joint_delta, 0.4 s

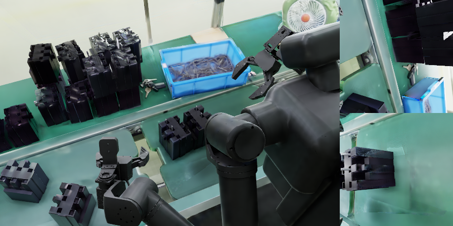R joints -27 -36 34 -142 -166 -72 -82, 316 -20 203, -3 69 -72, -100 -4 0, 108. L joints 35 9 61 -135 7 38 -74, 268 441 160, 76 -32 -57, -38 -92 2, 108. Camera -298 512 1031, 58 -24 -78, -39 -92 0

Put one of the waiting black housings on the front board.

R589448379469473537480500
